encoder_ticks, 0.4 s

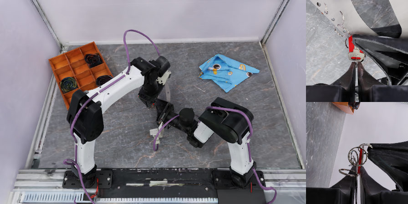R joints 46 116 29 81 -11 -101, 312 27 105, 53 85 -9, -9 16 98, 7. L joints -42 113 101 -68 -2 -11, 288 51 123, 15 -8 -99, -50 -86 0, 2. Camera -164 2 955, 49 4 -87, 1 -100 -4
2576,3364,2378,2973,1919,903,7,1575,3335,3196,1275,2022,1924,2

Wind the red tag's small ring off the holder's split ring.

2578,3364,2375,3010,1927,862,0,1576,3357,3213,1265,2022,1935,0
